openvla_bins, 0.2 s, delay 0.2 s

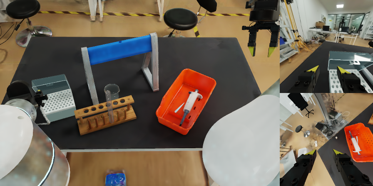R 411 -133 802, 0 97 23, -76 -15 63, 46. L -411 6 905, -22 -31 93, 96 -24 15, 43. Camera 856, 2 -63 -78

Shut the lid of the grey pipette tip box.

128 128 128 128 128 128 131 132 114 114 113 130 126 125
